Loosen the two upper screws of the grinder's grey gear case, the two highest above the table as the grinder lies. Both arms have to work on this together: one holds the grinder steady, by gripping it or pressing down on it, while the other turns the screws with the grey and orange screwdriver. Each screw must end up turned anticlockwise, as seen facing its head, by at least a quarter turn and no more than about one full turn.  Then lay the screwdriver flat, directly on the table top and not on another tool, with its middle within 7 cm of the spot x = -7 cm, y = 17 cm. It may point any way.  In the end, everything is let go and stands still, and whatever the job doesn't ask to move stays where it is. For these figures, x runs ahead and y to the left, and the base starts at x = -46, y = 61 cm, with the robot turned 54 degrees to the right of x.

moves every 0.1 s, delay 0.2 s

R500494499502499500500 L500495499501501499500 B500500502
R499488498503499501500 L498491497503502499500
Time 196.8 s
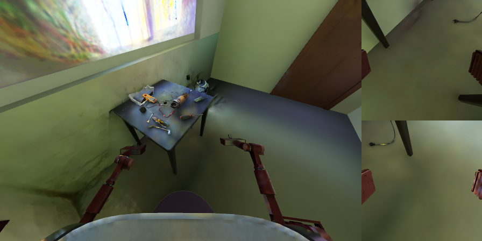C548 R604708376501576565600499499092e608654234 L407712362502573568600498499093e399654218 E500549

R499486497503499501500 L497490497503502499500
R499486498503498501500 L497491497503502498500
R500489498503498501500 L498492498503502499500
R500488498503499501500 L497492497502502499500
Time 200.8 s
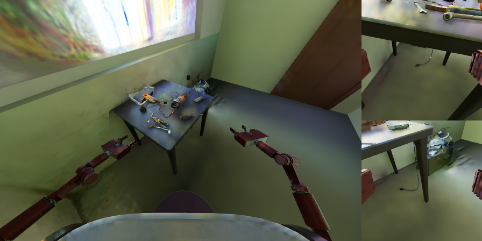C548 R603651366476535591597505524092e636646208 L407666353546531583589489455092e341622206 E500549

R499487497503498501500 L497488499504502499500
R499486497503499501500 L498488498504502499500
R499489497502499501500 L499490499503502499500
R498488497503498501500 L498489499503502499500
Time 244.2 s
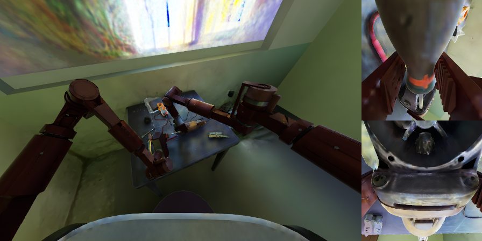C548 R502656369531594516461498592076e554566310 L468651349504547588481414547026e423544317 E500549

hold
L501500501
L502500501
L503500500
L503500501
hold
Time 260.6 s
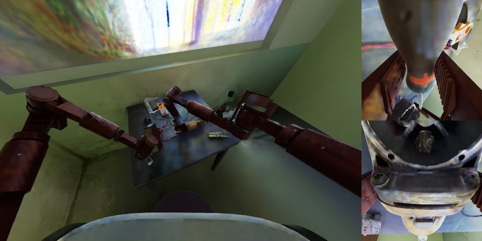C548 R503656370531594516460497592076e555575309 L456650361504552585477417552026e390552318 E500549

L501499502515500506490e554502505
L505499501509501505490
L505500500503501502490
L503500501e524487499
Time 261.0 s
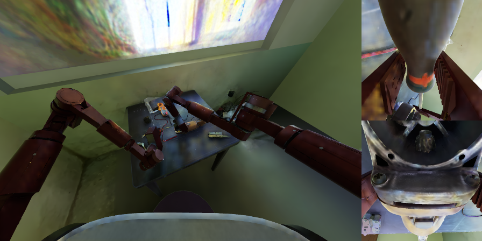C548 R503656370531594516460497592076e555576309 L458650361502539592484409538026e404553320 E500549

L503501501e530482498
L503499501
L502499501
L502500501e524487496
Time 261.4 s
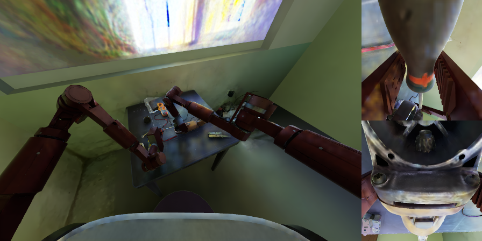C548 R503656370531594516460497592076e555577309 L458650361501538592484409538026e412550319 E500549

L503500501e531483495
L504498502
L503499501
Re501506500 Le512496497
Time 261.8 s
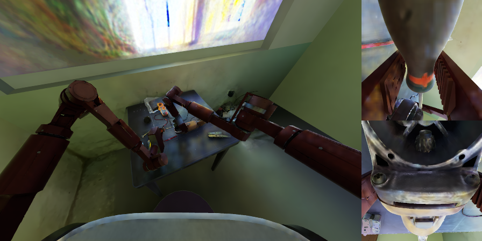C548 R503656370531594516460497592076e555577309 L459650362501538592484409538026e419545318 E500549

Re501506500 Le512496497
hold
hold
hold
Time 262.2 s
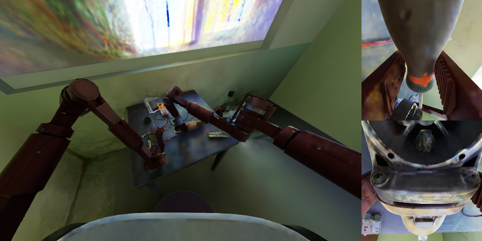C548 R503656370531594516460497592076e555578309 L459650362501538593484409537026e422544317 E500549

hold
hold
hold
hold
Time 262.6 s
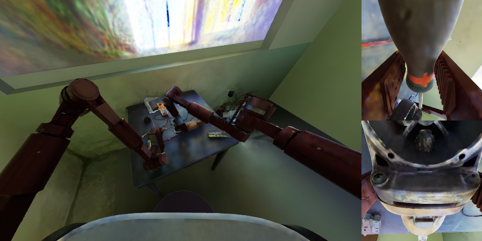C548 R503656370531594516460497592076e555578309 L459650362501538593484409537026e422544317 E500549

L502500501
L503501501
L503501500e512497497
L503501500e514496496
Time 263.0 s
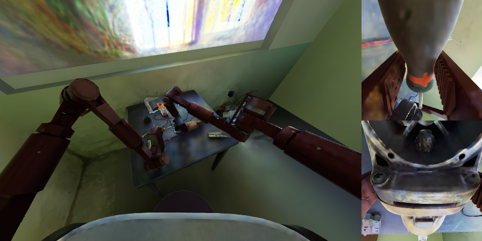C548 R503656370531594516460497592076e555578309 L460650362501538593484409537026e423544317 E500549

L503500501
L503500501
L502500500
L502500500
